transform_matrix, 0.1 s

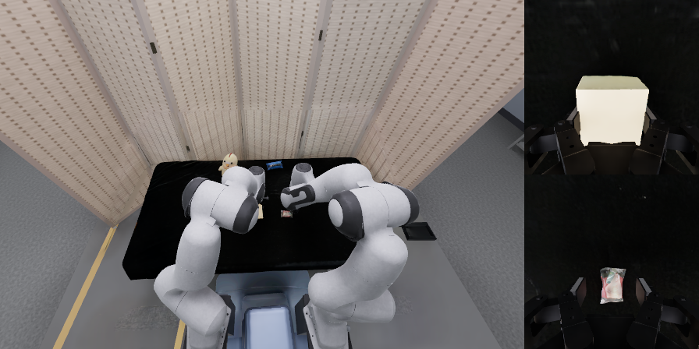R 480 -159 90, 0 -1 -100, -100 6 0, 58. L 512 51 33, -1 1 -100, 5 -100 -1, 63. Camera -120 33 1109, 63 -1 -78, -1 -100 1
right matrix: -0.058 -0.998 -0.004 0.480 -0.998 0.058 -0.006 -0.159 0.006 0.003 -1.000 0.090; gripper: 0.058
left matrix: 0.999 0.052 -0.005 0.512 0.052 -0.999 0.009 0.051 -0.005 -0.010 -1.000 0.033; gripper: 0.063

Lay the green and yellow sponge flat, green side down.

right matrix: -0.057 -0.998 -0.003 0.480 -0.998 0.057 -0.007 -0.159 0.007 0.002 -1.000 0.090
left matrix: 0.999 0.052 0.005 0.517 0.052 -0.999 0.003 0.050 0.005 -0.003 -1.000 0.024; gripper: 0.085
